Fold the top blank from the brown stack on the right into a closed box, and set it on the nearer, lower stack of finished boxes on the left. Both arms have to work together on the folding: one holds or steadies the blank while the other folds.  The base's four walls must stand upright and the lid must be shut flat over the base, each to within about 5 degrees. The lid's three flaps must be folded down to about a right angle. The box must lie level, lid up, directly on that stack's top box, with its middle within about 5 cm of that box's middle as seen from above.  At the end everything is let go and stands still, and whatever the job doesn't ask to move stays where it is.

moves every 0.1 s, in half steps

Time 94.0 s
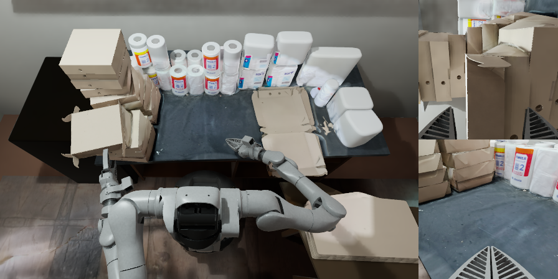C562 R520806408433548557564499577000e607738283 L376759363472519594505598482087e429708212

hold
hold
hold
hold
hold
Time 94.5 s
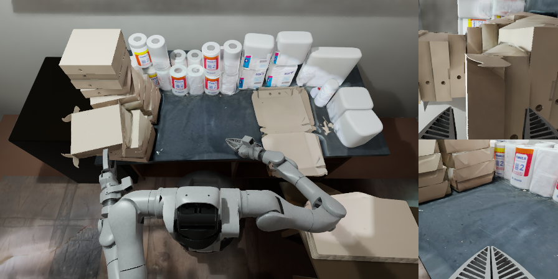C562 R520806408433548557564499577000e607738283 L375759363472519594505598482087e429708212

done
